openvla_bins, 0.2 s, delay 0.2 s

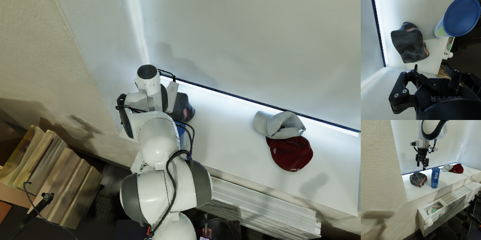R -124 -48 1215, -2 36 93, -22 91 -35, 88. Camera 1278, 1 -46 -89

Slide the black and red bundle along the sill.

122 123 135 128 123 114 255
